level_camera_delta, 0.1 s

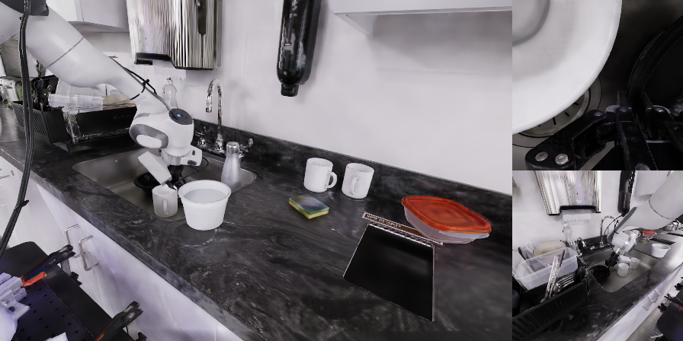R -297 449 875, -25 88 40, -75 -43 51, 14. Camera 490, 3 38 92, 100 -8 0

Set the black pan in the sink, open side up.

R502493507502500498486
